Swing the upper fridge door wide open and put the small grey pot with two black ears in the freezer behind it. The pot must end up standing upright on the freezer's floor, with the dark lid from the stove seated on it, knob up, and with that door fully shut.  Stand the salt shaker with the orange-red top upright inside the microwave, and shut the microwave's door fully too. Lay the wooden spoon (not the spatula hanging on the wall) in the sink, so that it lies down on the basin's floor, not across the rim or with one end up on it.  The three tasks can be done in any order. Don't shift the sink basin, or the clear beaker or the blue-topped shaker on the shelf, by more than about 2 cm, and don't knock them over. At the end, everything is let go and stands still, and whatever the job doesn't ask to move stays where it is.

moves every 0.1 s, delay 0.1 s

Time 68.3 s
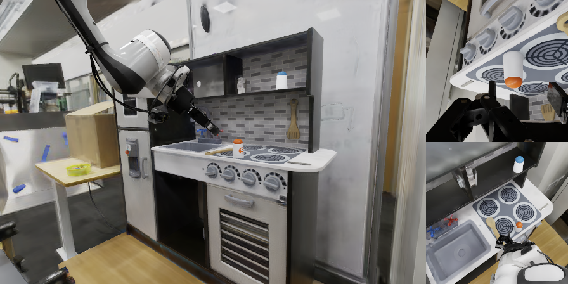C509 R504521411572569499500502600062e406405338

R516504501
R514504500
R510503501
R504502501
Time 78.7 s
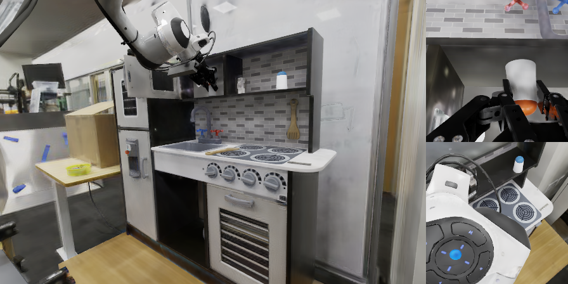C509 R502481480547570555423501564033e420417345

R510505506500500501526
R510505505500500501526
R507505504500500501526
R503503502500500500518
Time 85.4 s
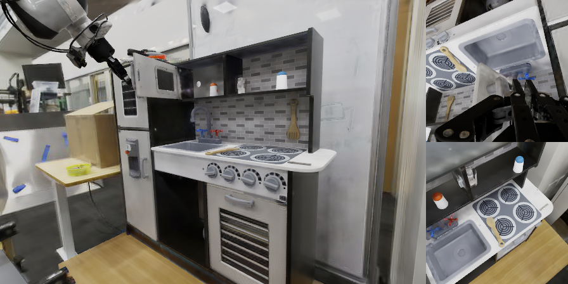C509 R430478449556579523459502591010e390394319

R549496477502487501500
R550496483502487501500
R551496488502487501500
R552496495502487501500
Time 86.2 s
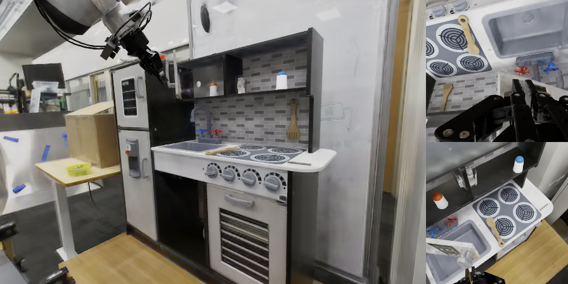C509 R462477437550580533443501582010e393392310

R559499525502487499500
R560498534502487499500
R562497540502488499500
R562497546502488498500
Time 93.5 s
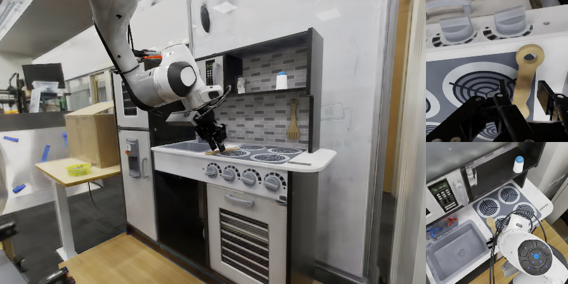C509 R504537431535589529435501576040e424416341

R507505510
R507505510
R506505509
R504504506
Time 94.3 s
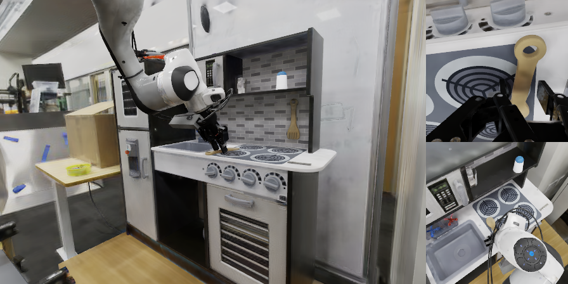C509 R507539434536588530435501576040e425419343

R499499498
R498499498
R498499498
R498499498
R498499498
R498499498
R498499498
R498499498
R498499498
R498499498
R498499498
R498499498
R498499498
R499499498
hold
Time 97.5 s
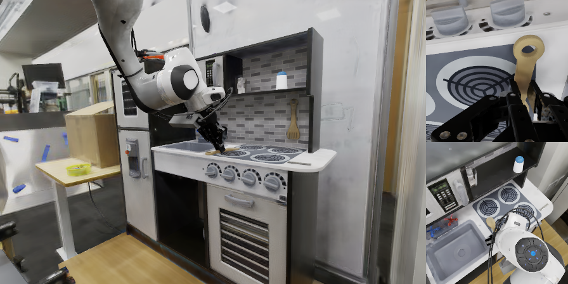C509 R506538434535589530435500576018e425418342

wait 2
R499491498
R497482496
R494472494499498501490
R492464492498495502490
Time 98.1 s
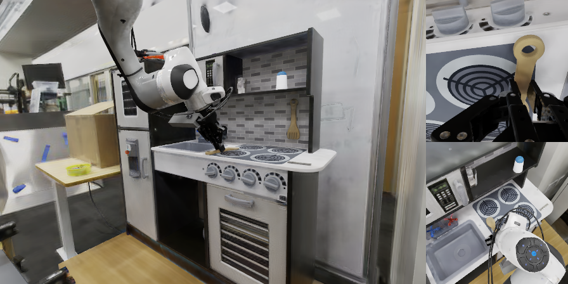C509 R506537434535589530434500576018e425417341

R490469490495489505490
R489477489492484507490
R488486491491481508490
R487493494491479508490
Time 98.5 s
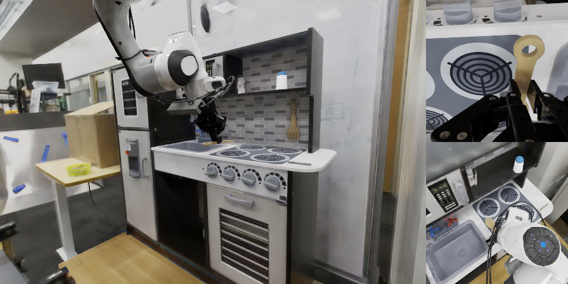C509 R502530431526592529424501565018e426413334

R486496502492478506490
R486497509494478505490
R486498515497479503490
R486499519498480502490
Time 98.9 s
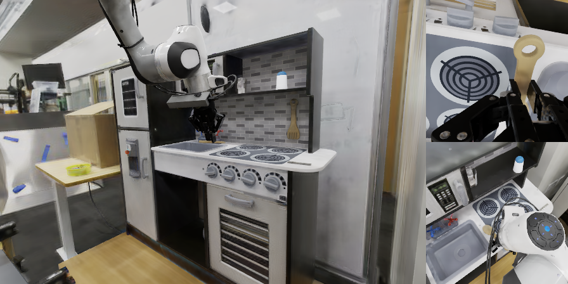C509 R496529431515595528411501545018e429411330

R486501522500480501490
R486502524502481501490
R486503526503481501490
R486503527504481501490
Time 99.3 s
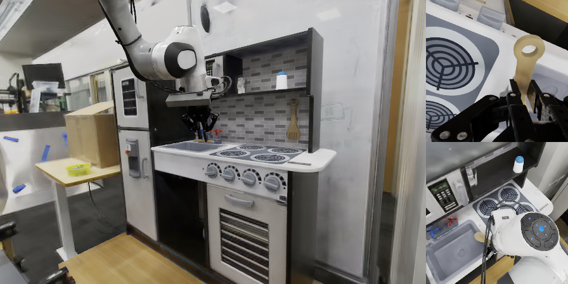C509 R489529436509595530403501524018e430412329

R485503529505480501490
R485503531505479501490
R485503531505480501490
R485503531506480501490
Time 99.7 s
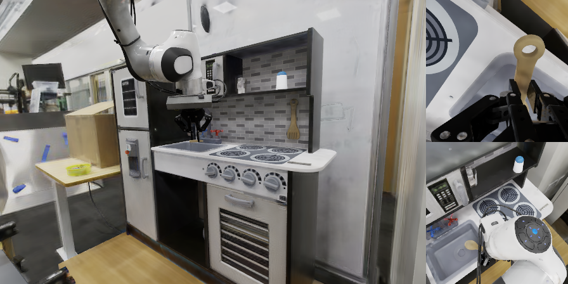C509 R483530441502594534400501504018e432414329

R488506533505481502490
R491508534505482503490
R501514537504488503490
R509519539503492503490
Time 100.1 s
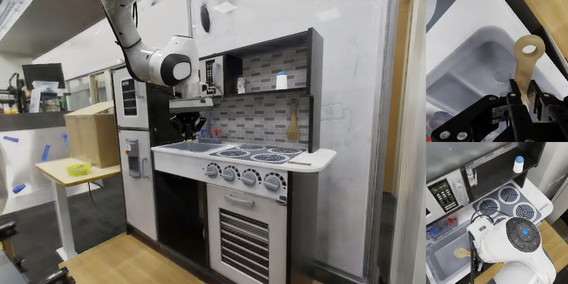C509 R476531450494592538402501482018e437419331

R516523538502497502490
R519525538
R519528534
R520531531
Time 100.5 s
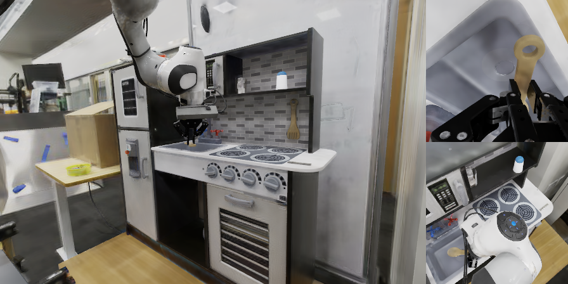C509 R477535457491591541402500478018e441426335

R519535525
R519537521
R517536516
R516532513
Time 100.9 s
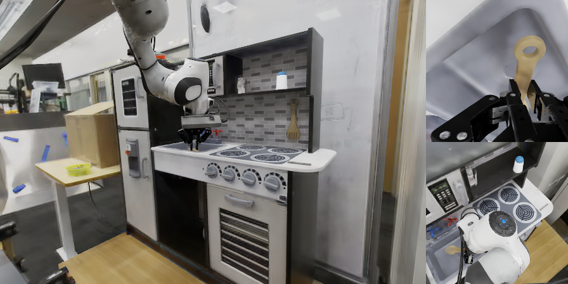C509 R480545463490591541402499478018e443434340

R515526511
R513521510
R512515509
R511511508498501498490
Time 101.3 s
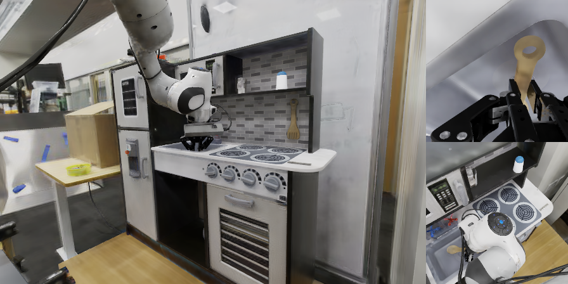C509 R481550464489591541402498478018e445439342

R510508507498501498519
R510507506498501498519
R509507505498500498519
R509508504498500498510
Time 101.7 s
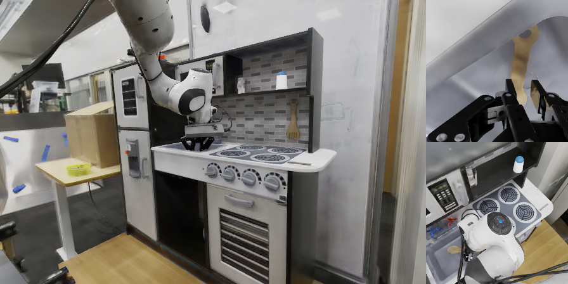C509 R482550465489591541402498478035e445441343

R507507504
R505506503
R503503502
hold
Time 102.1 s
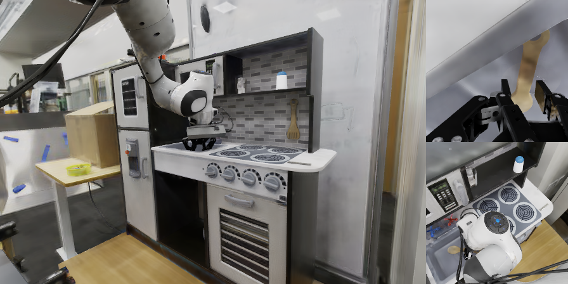C509 R483552466491591540403500478036e445442344

hold
R500498498
R499499498
R499499498
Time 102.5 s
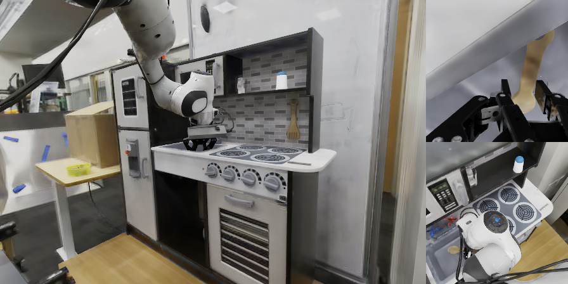C509 R484552466491591540403500478036e444442345

R497490496
R496480494
R493470491
R490463487
R486462482499501501500
R484464476
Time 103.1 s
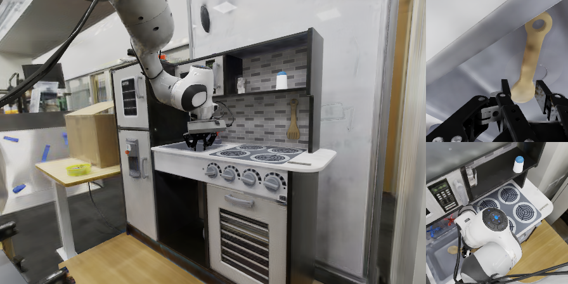C509 R484545467492591540402501478036e443438343

R483468471499503502500
R482471467499504502500
R481472462499506502500
R480471458500507502500
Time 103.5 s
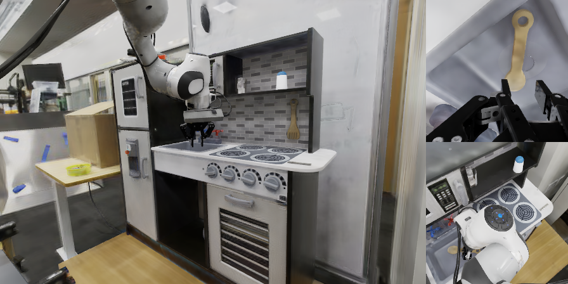C509 R482537462493592539402501481036e441430339

R478467453501509501500
R477463449501510501500
R478465450501510500500
R479468452500509500500
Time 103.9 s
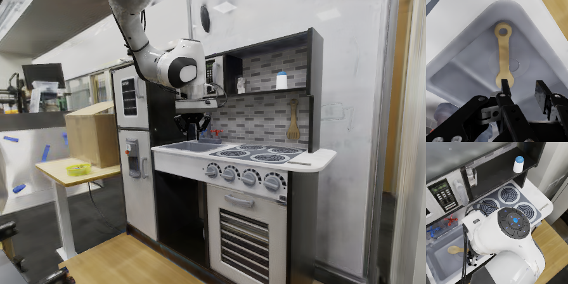C509 R478528452494592540401499488036e436419332

R482475459500507499500
R484480466501506499500
R487486473501505499500
R489489478502505500500
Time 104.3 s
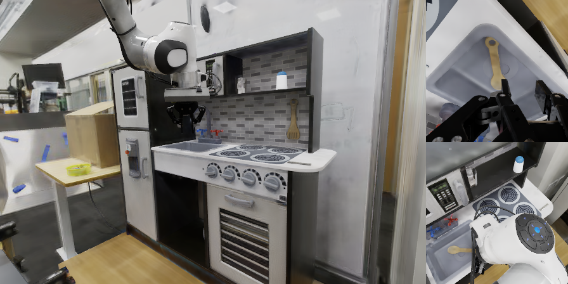C509 R475521444497592539400499493036e430411326

R492493484502504500500
R493495488502503500500
R494496491502502500500
R495497493502502500500
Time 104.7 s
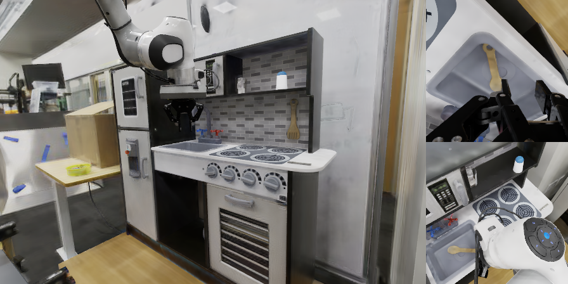C509 R474520442497592538400499494036e428408324

R495496494503502500500
R495496494503502500500
R496497493
R497498494
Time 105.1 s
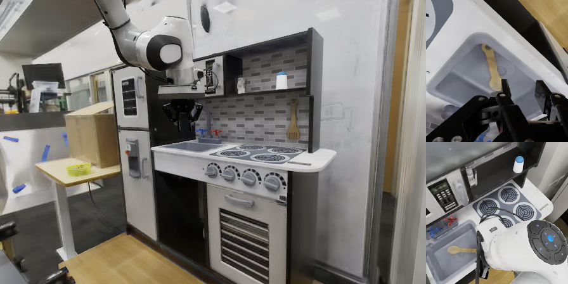C509 R473520441497592540400499497036e428407323

R498498496
hold
hold
R501500502
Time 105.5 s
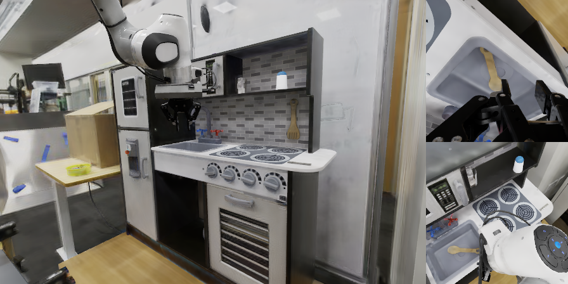C509 R473519439498591540400499497036e426406322

R502501502
R502501502
R501501502
R501501503
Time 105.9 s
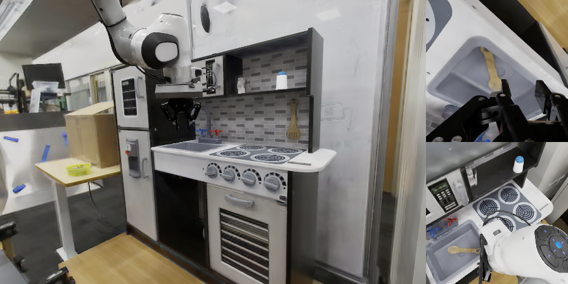C509 R473519439498591540400500496036e426406322

R501501503
R501501503
R501501503
R501501503
R501501503
R501501503
R501501503
R501500502
R500500502
hold
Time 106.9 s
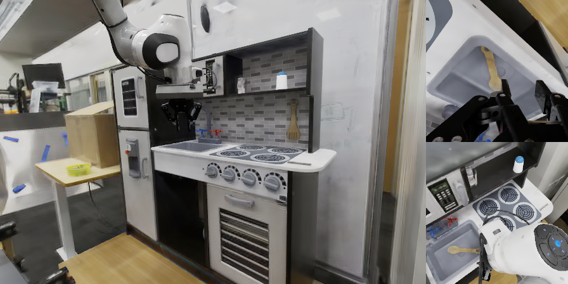C509 R473519440498591541400499496036e427406322

hold
hold
hold
hold
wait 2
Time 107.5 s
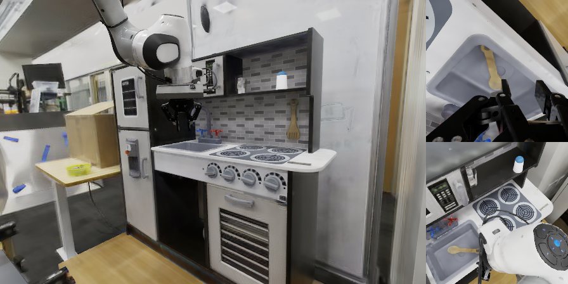C509 R473519440498591541400499496036e427407323

hold
hold
hold
hold
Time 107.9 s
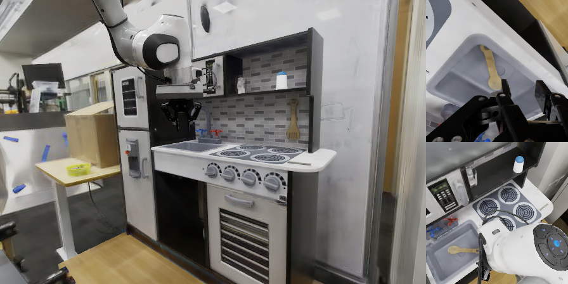C509 R473519440498591541400499496036e427407323

hold
hold
hold
hold
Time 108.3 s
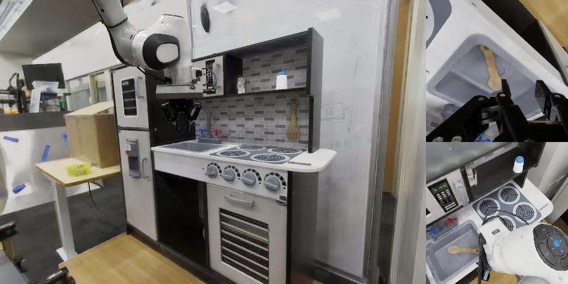C509 R473519440498591541400499496036e427407323

done
